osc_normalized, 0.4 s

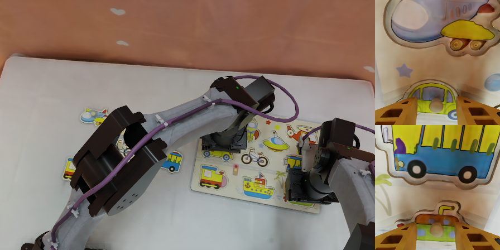R 191 -273 21, -1 0 -100, 0 -100 0, 30. L 288 -81 21, -1 2 -100, 1 -100 -2, 31. Camera 24 -26 813, 37 3 -93, 8 -100 0

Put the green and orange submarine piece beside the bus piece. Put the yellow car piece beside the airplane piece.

[0.006, -0.001, 0.009, -0.003, -0.013, 0.000, 0.32, 0.005, 0.001, 0.000, 0.000, 0.000, 0.000, 0.33]
